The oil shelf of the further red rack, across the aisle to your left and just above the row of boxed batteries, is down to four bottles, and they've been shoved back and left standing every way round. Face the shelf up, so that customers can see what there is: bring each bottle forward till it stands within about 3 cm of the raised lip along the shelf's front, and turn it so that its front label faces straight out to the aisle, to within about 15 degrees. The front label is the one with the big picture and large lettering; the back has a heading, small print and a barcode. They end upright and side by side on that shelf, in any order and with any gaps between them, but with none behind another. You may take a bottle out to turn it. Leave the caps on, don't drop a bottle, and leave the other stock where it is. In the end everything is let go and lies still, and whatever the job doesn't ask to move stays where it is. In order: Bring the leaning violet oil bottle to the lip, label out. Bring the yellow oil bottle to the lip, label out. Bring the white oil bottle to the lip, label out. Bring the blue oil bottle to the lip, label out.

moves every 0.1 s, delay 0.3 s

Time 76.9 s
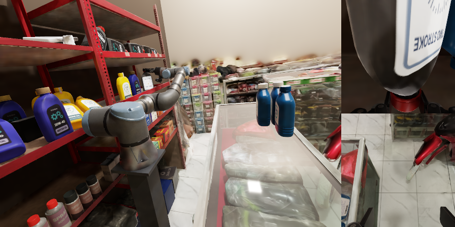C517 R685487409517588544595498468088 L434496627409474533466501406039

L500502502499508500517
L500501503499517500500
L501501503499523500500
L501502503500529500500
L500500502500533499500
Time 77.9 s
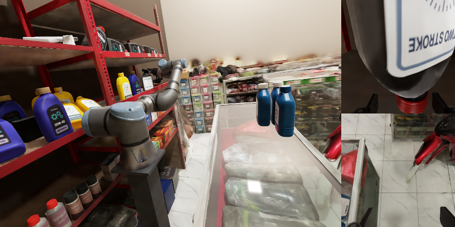C517 R685487409517588544595498468088 L436495628422472556441500419075

L504505501498536499500
L504504501498535499500
L504504500499535499500
L503503500499526499460
L502503500499518499460
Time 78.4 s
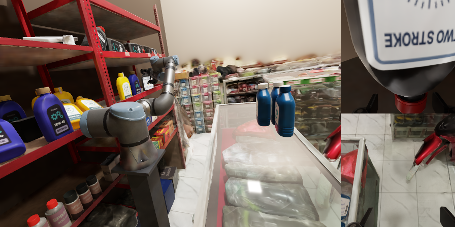C517 R685487409517588544595498468088 L437496629453473584412500452075

L500502500499510500460
L499502501500505500490
L498501501500502500460
L499501501500501500460
L499499501500500500461
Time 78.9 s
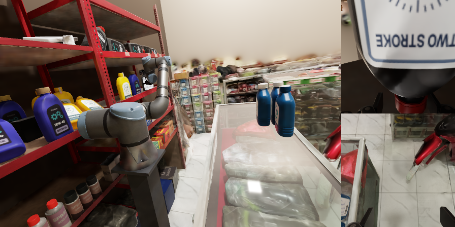C517 R685487409517588544595498468088 L438496629473474593404500472049

L499498501500500500461
L499494501500500500461
L499489501
L499489500
L499490500
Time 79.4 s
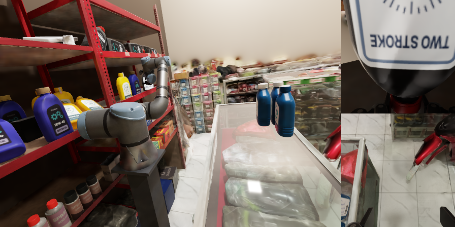C517 R685487409517588544595498468088 L438496629474474593404500473039

L499490499
L499493499
L499494499
L499494499
L499495499
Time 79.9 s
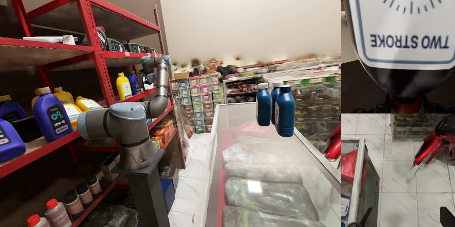C517 R685487409517588544595498468088 L438495630474474593404500473039

L499496499
L499498500
hold
hold
hold
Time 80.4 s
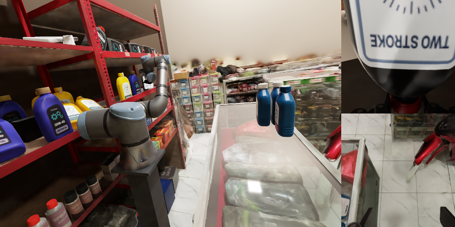C517 R685487409517588544595498468088 L438493629474474593404500473039

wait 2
L500501500500499500490
L501501500500491500490
L502501500499482500490
L504501500499475500490
L505499500500470500490
L506499499500468500490
L507500499500466500490
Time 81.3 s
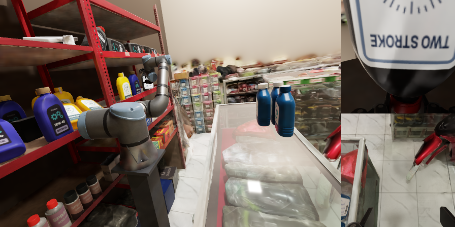C517 R685487409517588544595498468088 L437494630465474590407500464039

L508501498500466500490
L509502498499467499490
L508502498499474499490
L507503498499476499490
L507503499499479499490
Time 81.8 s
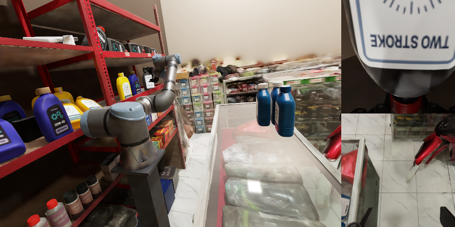C517 R685487409517588544595498468088 L438493630437473573424500434039

L506503499500480500490
L506502499500483500490
L505502499500485500490
L505503499500487500490
L504505500499488500490
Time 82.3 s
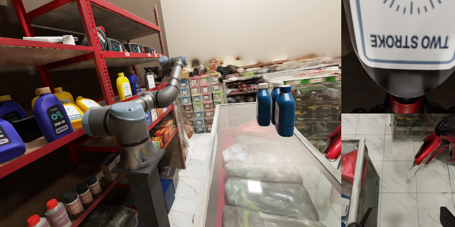C517 R685487409517588544595498468088 L440494630421474555443500418039

L504506500499488500490
L504506500499488500490
L504506500499489500490
L504506500499492500490
L503506500499495500490
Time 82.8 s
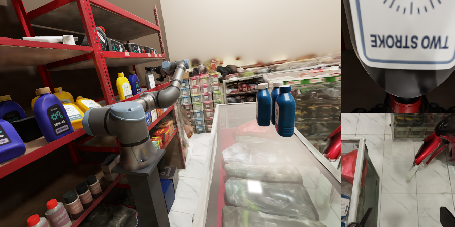C517 R685487409517588544595498468088 L441494629414474544454501411039

L502506500499497500490
L502506501
L502506501
L502506501
L502506501
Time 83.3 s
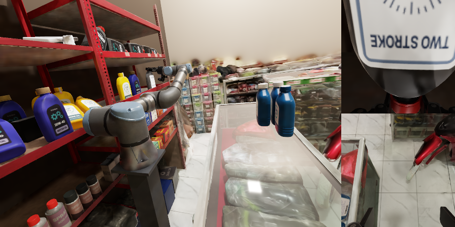C517 R685487409517588544595498468088 L442495629411474538461501408039

L501505501
L501504501
L501503500
L501502500
L501502500
